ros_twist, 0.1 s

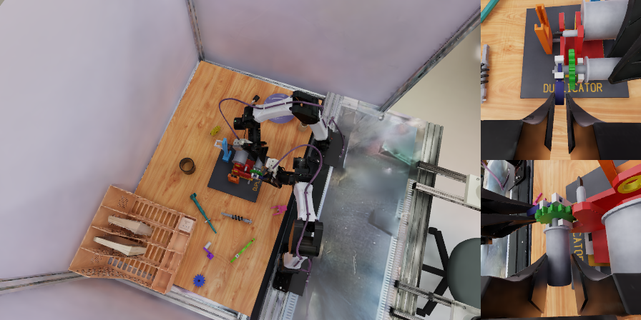R 264 -98 94, -32 86 -40, 77 0 -63, 32. L 214 -22 109, 88 6 -48, 2 -100 -8, 12. Camera 214 303 1349, 10 -28 -95, -94 -34 0

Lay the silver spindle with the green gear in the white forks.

right_twist: {linear: {x: 0.000, y: 0.000, z: 0.000}, angular: {x: 0.00, y: 0.00, z: 0.00}}
right_gripper: {position: 0.000}
left_twist: {linear: {x: 0.000, y: 0.009, z: 0.003}, angular: {x: -0.14, y: -0.01, z: 0.00}}
left_gripper: {position: 0.000}
